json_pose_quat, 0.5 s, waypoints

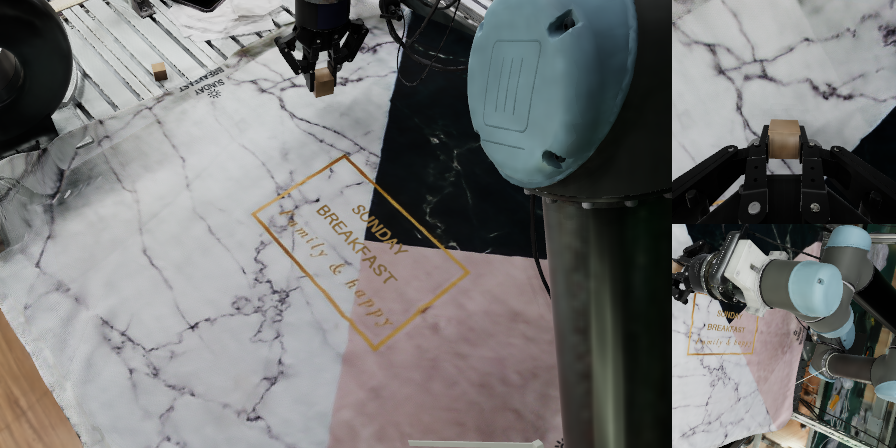R 723 -103 52, 0 0 -100, -30 -95 0, 30. Camera 140 395 728, 43 -41 -81, -65 -76 4
{"arm": {"position": [0.723, -0.103, 0.052], "rotation": [0.002, 0.988, -0.152, -0.002], "gripper": 0.030}}

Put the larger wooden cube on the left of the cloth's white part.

{"arm": {"position": [0.759, 0.066, 0.059], "rotation": [0.002, 0.999, -0.036, 0.002], "gripper": 0.000}}
